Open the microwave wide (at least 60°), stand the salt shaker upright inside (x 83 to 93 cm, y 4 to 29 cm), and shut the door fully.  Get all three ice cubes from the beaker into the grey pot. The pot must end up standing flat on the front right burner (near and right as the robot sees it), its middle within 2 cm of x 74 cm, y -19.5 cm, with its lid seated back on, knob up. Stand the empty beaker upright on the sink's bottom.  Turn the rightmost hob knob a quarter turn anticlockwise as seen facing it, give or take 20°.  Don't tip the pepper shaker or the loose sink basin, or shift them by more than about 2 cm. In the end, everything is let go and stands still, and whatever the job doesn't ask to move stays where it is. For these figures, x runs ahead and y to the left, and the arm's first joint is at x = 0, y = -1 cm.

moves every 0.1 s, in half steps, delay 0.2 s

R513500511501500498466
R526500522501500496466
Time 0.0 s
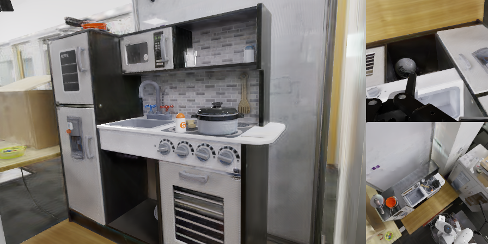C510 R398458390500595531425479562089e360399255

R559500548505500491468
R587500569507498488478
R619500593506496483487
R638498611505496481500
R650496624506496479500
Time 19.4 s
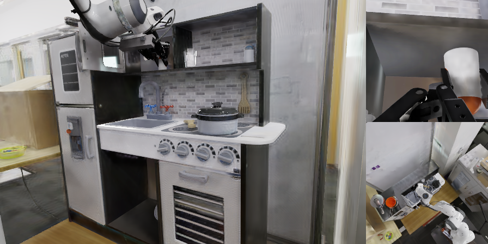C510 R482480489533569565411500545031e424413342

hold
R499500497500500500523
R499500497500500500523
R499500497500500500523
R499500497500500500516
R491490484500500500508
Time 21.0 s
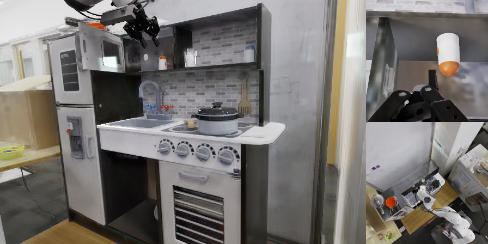C510 R472462473535573558414501551055e412397329

R493510472499506504500
R494506476499506504500
R492500480499506502500
R492496482
R492496486
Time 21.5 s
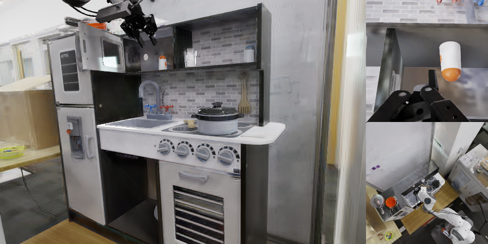C510 R472463470536575556415500553055e410395327

R495496490
R500498496
hold
R503502503
R503502503
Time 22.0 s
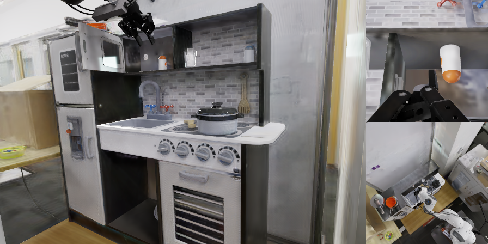C510 R470462468536575556416500555055e408394325

R503502503
R503502503
R502502505
R502502505
R502502505
R502502505
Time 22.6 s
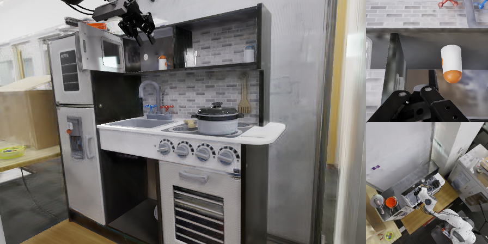C510 R471462468537575555416501554055e408394325

R502502505
R502502505
R502500505
R502500505
R502498505
R502498505
R500496504
R500498504
hold
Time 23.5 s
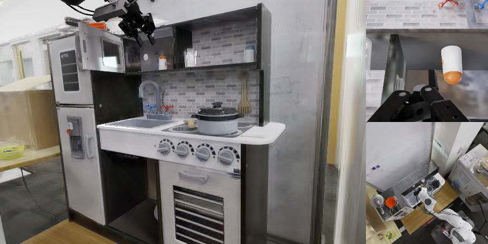C510 R471463468537575555416501554055e409394325

hold
hold
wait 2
R489486496499502502460
R481474489497506503460
R460444475493514506460
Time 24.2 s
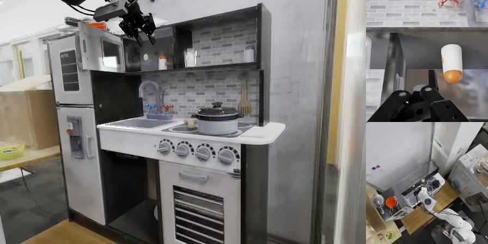C510 R471463468537575556416501554053e408394325

R441420459490522509460
R414392444488528510467
R394378435487532512476
R367396440487532512485
R349422448489530511494
